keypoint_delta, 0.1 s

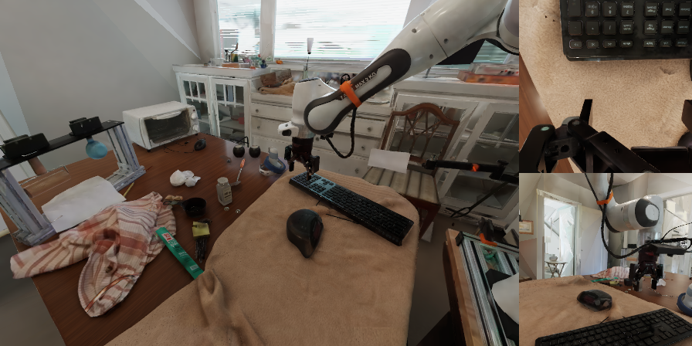R 154 441 690, 1 100 0, 64 -1 -76, 84. Camera 544, 0 53 85, 100 0 0

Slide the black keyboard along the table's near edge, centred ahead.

R497530505492499503500501498
